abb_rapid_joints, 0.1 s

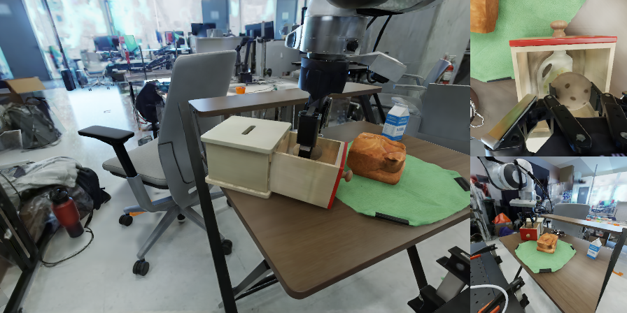R joints 22 32 -4 -116 8 151 -30, 583 189 89, 4 5 -100, -67 75 1, 46. Camera 265 454 281, 84 -31 -46, -36 -93 -2
MoveAbsJ [21.5,32.0,-4.0,-115.8,7.7,151.3,-30.3], vmax, fine, tool0;
g_MoveTo 45.9;

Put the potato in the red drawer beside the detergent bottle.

MoveAbsJ [21.3,35.9,-4.1,-111.9,7.2,151.6,-30.7], vmax, fine, tool0;
g_MoveTo 5.1;
